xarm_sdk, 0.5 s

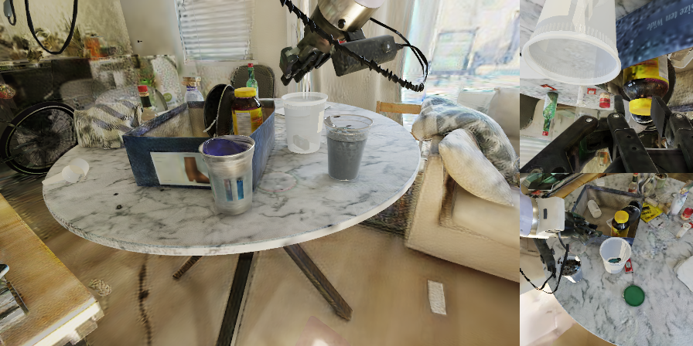R 631 -325 196, 25 70 -67, -95 29 -5, 32. Camera 101 -656 286, 68 57 -46, 61 -79 -6
arm.set_servo_cartesian([630.5, -324.9, 195.8, -175.5, 47.9, -103.8])
arm.set_gripper_position(309)

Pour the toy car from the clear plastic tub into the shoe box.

arm.set_servo_cartesian([640.5, -329.6, 197.9, -172.5, 49.7, -99.5])
arm.set_gripper_position(306)
